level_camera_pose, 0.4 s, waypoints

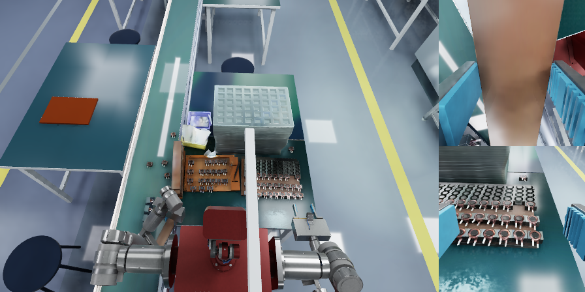R 412 1166 383, 1 34 94, 100 -1 -1, 74. L -228 1283 348, -6 99 -14, 93 1 -37, 47. Camera 1342, 1 85 53, 100 -1 0
R603791346501534594600499499074 L443821337494599486593501463047

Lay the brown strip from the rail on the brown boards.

R604791346501534594600499499074 L444802341495599487593500464034
